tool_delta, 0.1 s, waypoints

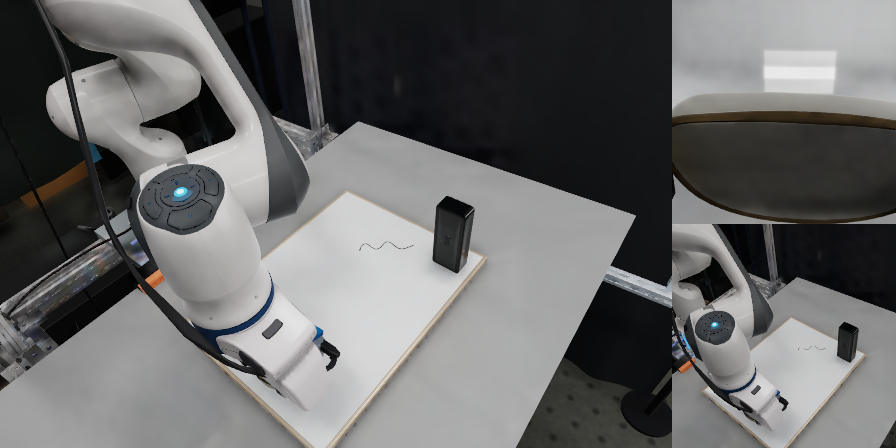R -137 503 282, 3 100 1, 77 -2 -64, 55. Camera 582, -7 68 73, 100 10 0

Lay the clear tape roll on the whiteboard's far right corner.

R513540520502497503494
